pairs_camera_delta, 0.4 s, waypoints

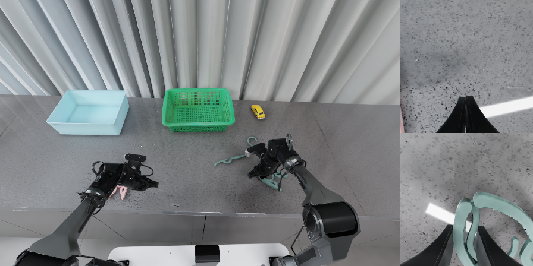R 260 181 824, -1 61 79, 91 -33 27, 22. L -223 200 763, 12 40 91, 98 8 -17, 0. Camera 788, 2 -63 -78

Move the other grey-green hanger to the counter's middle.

R: position x=-85 y=+24 z=-16 rotation rx=+0.2 ry=-27.1 rz=-35.5 grip=-22 | L: position x=+0 y=+0 z=+0 rotation rx=-0.1 ry=+0.0 rz=+0.0
